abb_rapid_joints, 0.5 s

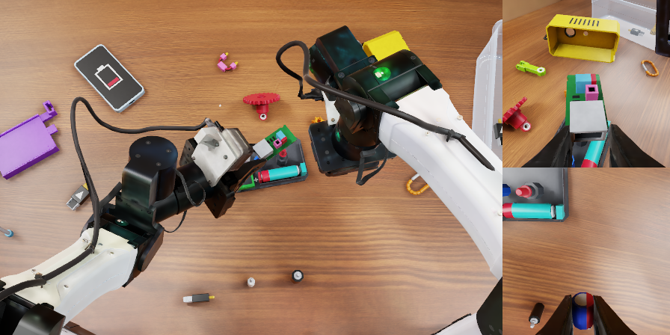R joints 27 96 81 -72 0 15, 276 -106 151, 4 3 -100, 20 -98 -2, 13. L joints -26 81 23 34 30 10, 290 17 133, 50 -80 -35, -84 -55 6, 22. Camera 19 35 906, 31 -2 -95, -1 -100 1
T_ROB_R: MoveAbsJ [27.4,96.3,80.8,-71.8,-0.1,15.1], vmax, fine, tool0;
T_ROB_R: g_MoveTo 12.8;
T_ROB_L: MoveAbsJ [-26.1,81.0,22.9,34.1,30.4,9.8], vmax, fine, tool0;
T_ROB_L: g_MoveTo 21.7;

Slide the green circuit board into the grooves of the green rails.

T_ROB_R: MoveAbsJ [26.8,102.8,90.2,-72.9,-0.1,42.8], vmax, fine, tool0;
T_ROB_R: g_MoveTo 0.0;
T_ROB_L: MoveAbsJ [-26.5,81.5,24.7,33.1,29.5,12.3], vmax, fine, tool0;
T_ROB_L: g_MoveTo 0.0;
